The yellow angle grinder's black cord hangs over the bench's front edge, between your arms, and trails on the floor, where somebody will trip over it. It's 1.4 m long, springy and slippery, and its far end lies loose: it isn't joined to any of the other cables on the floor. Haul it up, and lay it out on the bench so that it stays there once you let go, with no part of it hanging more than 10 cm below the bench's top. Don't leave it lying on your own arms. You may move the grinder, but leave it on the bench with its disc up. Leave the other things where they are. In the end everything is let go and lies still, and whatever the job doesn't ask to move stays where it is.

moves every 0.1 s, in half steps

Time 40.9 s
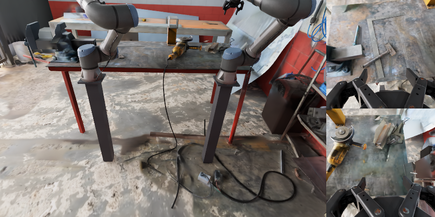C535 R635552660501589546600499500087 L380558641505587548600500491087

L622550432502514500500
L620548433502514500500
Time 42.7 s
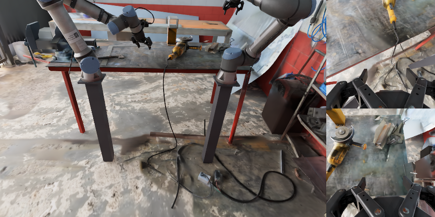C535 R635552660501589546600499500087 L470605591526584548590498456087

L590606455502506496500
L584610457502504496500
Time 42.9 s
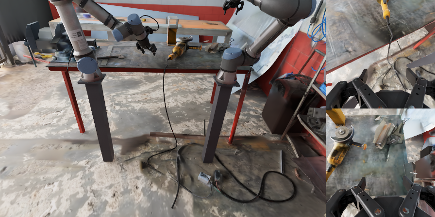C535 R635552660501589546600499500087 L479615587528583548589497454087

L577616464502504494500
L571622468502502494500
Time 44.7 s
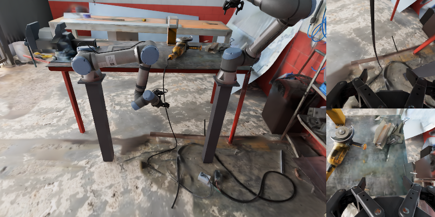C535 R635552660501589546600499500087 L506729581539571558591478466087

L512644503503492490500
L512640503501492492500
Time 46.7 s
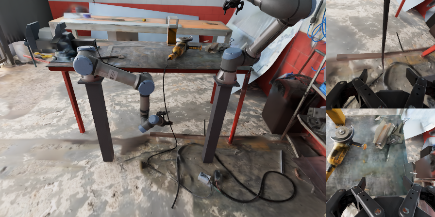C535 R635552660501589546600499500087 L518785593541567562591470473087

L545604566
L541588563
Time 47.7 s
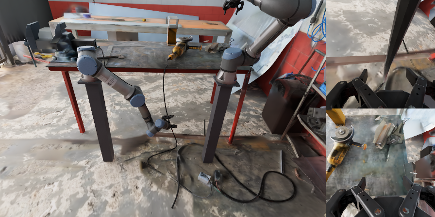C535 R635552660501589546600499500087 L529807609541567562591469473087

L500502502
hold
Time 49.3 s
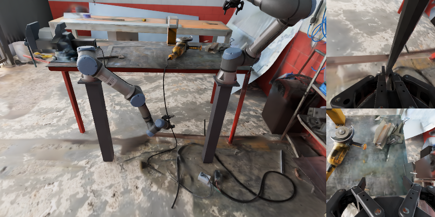C535 R635552660501589546600499500087 L530807609541567562591469473010

L500500502500500500490
L496502500500500502490
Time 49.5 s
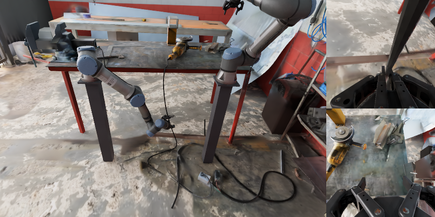C535 R635552660501589546600499500087 L529807609541567562591469473010

hold
L504498500
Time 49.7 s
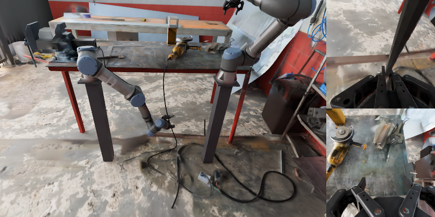C535 R635552660501589546600499500087 L529807610541567562591469473010

hold
hold
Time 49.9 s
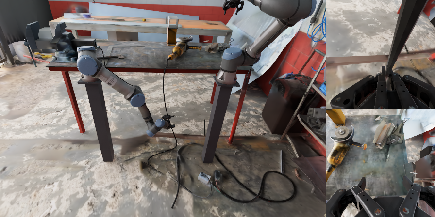C535 R635552660501589546600499500087 L530806610541567562591469473010

L496502500
hold
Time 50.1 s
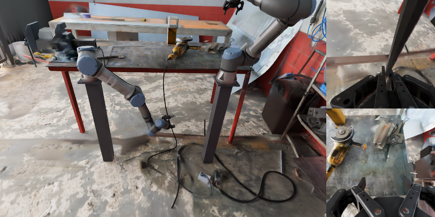C535 R635552660501589546600499500087 L529807609541567562591469473010

hold
hold
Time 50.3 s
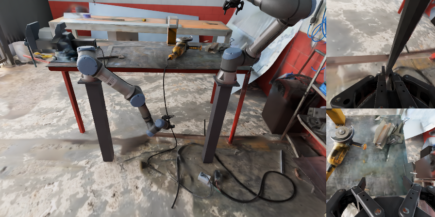C535 R635552660501589546600499500087 L529807609541567562591469473010

L500492500
L498486498
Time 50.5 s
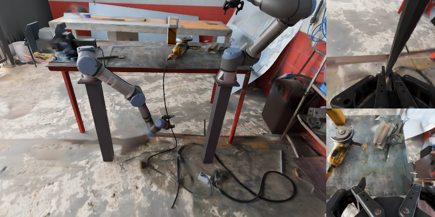C535 R635552660501589546600499500087 L529806609541567562591469473010

L492468495500504504490
L487454493502506506490
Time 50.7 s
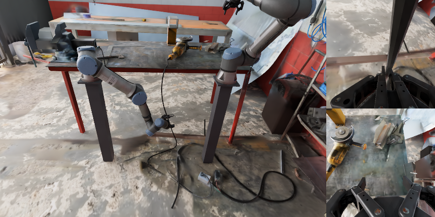C535 R635552660501589546600499500087 L528804609540568561591471472010

L475420488501512510490
L467396485501514512490
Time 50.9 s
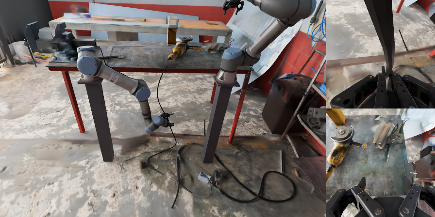C535 R635552660501589546600499500087 L525797607540569560591474469010

L460366479501516516490
L456356478503518518490
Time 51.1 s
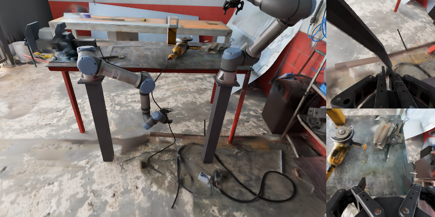C535 R635552660501589546600499500087 L521785605539571558591479464010

L450348476502518520490
L452348476500520520490
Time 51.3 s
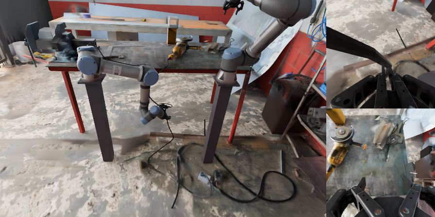C535 R635552660501589546600499500087 L516771603538574556590486458010

L452346478501516518490
L454346478501516516490
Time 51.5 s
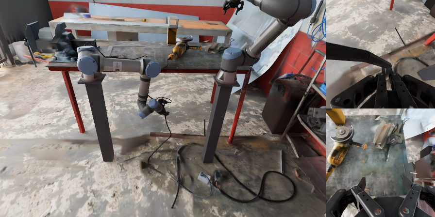C535 R635552660501589546600499500087 L511757601537576554588491453010

L455346480499514514490
L459346481499514514490
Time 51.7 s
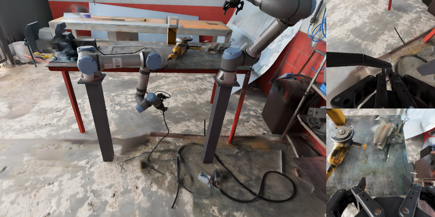C535 R635552660501589546600499500087 L507743599535578552586495449010

L461344485497512512490
L461344485497510510490
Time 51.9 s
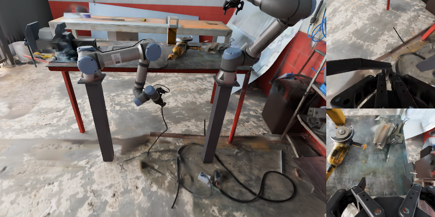C535 R635552660501589546600499500087 L503729597534580550584498446010

L463344487495508508490
L467344489495506508490
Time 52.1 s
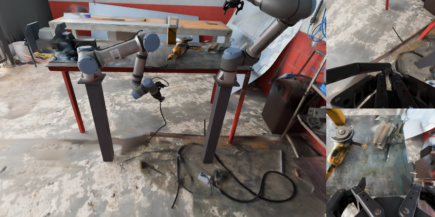C535 R635552660501589546600499500087 L499715596533581548583499444010

L469342491495504508490
L471342492496504506490
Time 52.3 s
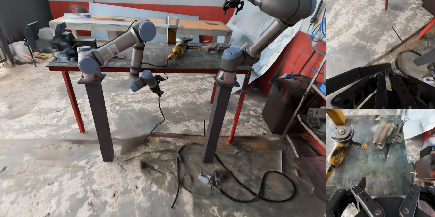C535 R635552660501589546600499500087 L497700595532583546582500443010

L469340491494504504490
L471342492494504504490
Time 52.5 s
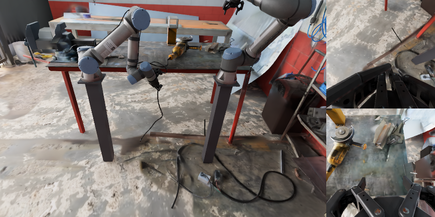C535 R635552660501589546600499500087 L494686594531584544581500442010

L469340491494502504490
L471342492494502504490
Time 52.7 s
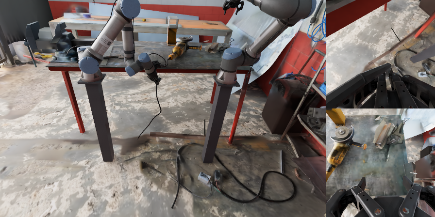C535 R635552660501589546600499500087 L491671593530586542581500441010

L468342493494502504490
L468342495494504504490
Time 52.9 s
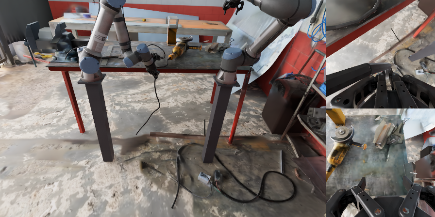C535 R635552660501589546600499500087 L488657592530587540580500440010

L465342505494504506490
L465344515494506506490
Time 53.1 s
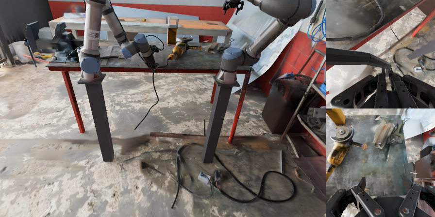C535 R635552660501589546600499500087 L485643593528588537579500439010

L461352541493506507490
L457360559493508507490
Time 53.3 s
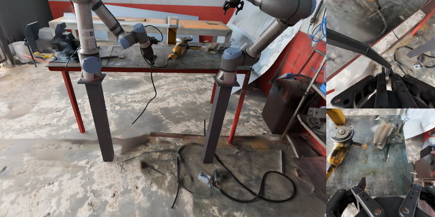C535 R635552660501589546600499500087 L481629596527590535578501437010

L454386595491510507490
L455406615491514507490
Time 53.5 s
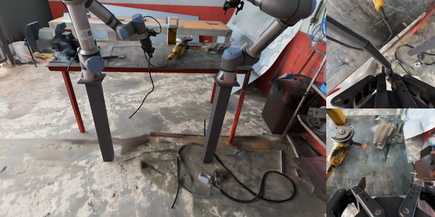C535 R635552660501589546600499500087 L477619605526591531576501435010

L455444639491514507490
L458464645493514507490
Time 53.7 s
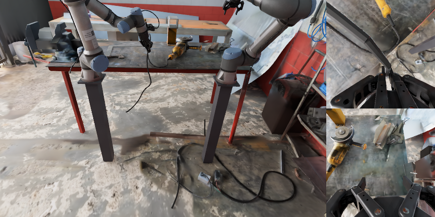C535 R635552660501589546600499500087 L473614618525593528572501431010

L462496653493514507490
L466510654493514507490
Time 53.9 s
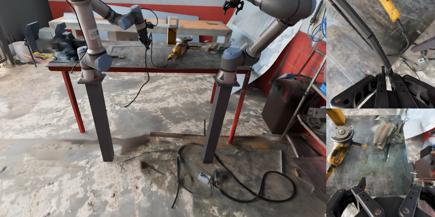C535 R635552660501589546600499500087 L470613632524594525569501428010

L466522654493514507490
L468524654493514507490
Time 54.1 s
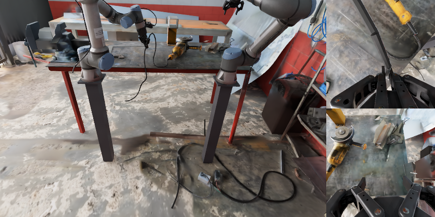C535 R635552660501589546600499500087 L467615646523595522566501425010

L468526654493514507490
L467528656493514507490
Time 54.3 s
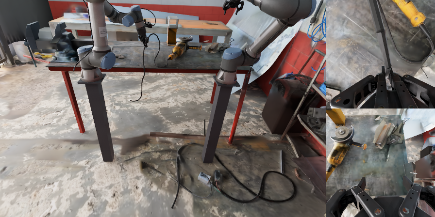C535 R635552660501589546600499500087 L464618660521596518562501422010

L468528654495514508490
L468528654496514506490
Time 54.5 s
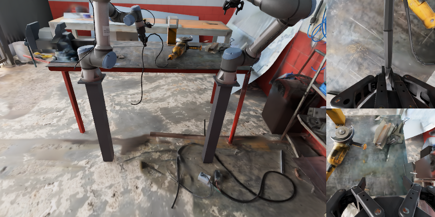C535 R635552660501589546600499500087 L461620675520597516559501419010

L468526652494514506490
L468528654494512506490
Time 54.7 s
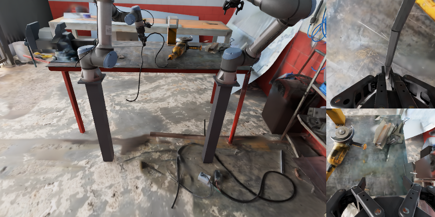C535 R635552660501589546600499500087 L458623689519597513555500416010

L468528654493514507490
L468530654495514508490
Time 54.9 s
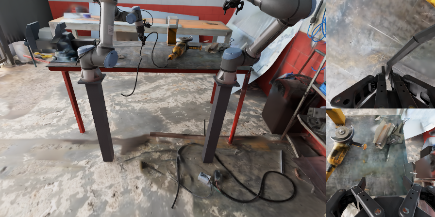C535 R635552660501589546600499500087 L455625703517598511551500414010

L466530654495516508490
L466532652495514508490
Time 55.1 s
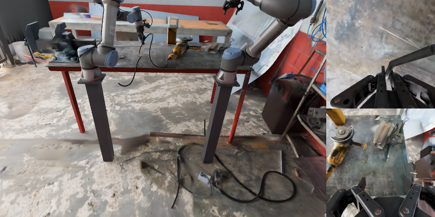C535 R635552660501589546600499500087 L452628717516598508547500412010

L466534654495516508490
L466536652495516508490
